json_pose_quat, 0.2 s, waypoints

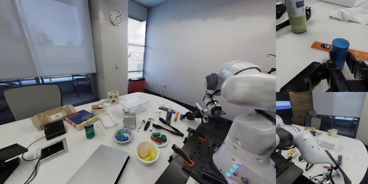R 373 -457 38, 76 55 -34, 58 -81 -1, 27. Camera 85 490 611, 68 -65 -34, -68 -73 4
{"arm": {"position": [0.373, -0.457, 0.038], "rotation": [0.179, -0.780, -0.248, -0.545], "gripper": 0.027}}

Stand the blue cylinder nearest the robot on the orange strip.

{"arm": {"gripper": 0.043}}
